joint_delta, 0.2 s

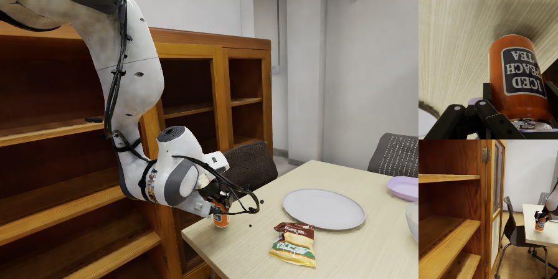R joints -13 30 -2 -140 -3 202 2, 572 -153 89, 51 -13 -85, 26 97 0, 58. Camera -13 -340 466, 92 32 -23, 30 -95 -10

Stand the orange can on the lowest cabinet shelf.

R594414492457516432487460
